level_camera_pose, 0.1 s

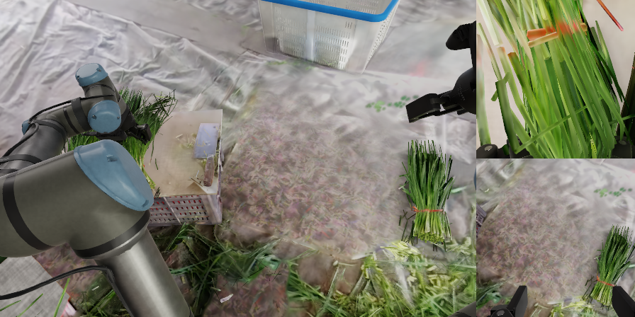R 329 442 406, -4 88 48, 99 -1 10, 88. L -437 745 642, 0 100 0, -100 0 5, 65. Camera 1046, -9 80 60, 99 11 0
R582610352496588548599499510088 L391686410500600500400500505065

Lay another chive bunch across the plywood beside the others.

L391686410500600500400500505032
